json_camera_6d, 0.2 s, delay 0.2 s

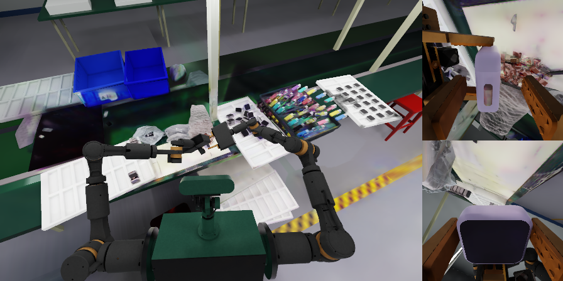R -17 19 1104, -87 43 25, 39 90 -20, 47. L -41 23 1076, 39 5 92, -83 45 33, 40. Camera 1001, 0 -62 -79
{"right": {"position": [-0.017, 0.019, 1.104], "rotation": [0.307, 0.073, 0.949, 0.393, 0.898, -0.196], "gripper": 0.047}, "left": {"position": [-0.041, 0.023, 1.076], "rotation": [0.402, 0.890, -0.217, -0.828, 0.454, 0.328], "gripper": 0.040}}

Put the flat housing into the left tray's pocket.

{"right": {"position": [-0.017, 0.018, 1.102], "rotation": [0.310, 0.073, 0.948, 0.391, 0.899, -0.197], "gripper": 0.035}, "left": {"position": [-0.041, 0.021, 1.074], "rotation": [0.392, 0.895, -0.212, -0.830, 0.443, 0.338], "gripper": 0.003}}
